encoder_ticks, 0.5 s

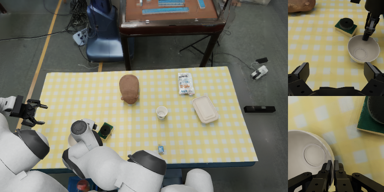R joints 79 32 -22 -115 32 153 9, 348 298 76, 6 21 -98, -34 -92 -21, 4. L joints 19 23 25 -102 -39 86 101, 469 487 233, 0 -71 -71, -100 0 0, 85. Camera 79 -49 1147, 45 -2 -89, -7 -100 -1
2947,2409,1803,742,2414,3793,2151,4,2268,2309,2338,885,1605,3024,3201,85

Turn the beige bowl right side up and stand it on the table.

2940,2428,1802,752,2408,3796,2150,0,2267,2307,2338,884,1606,3024,3202,85
